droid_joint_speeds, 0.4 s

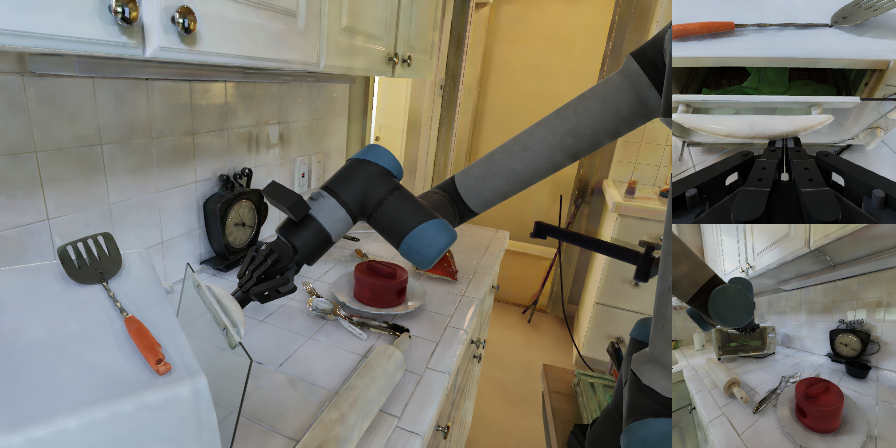R joints -212 -82 123 -161 -45 -50, 609 -18 168, 67 41 -62, 52 -86 0, 1. Camera 480 513 466, -1 -95 -31, -100 -1 5

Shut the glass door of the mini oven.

[0.09, 0.06, -0.11, -0.03, -0.05, 0.11, 0.99]
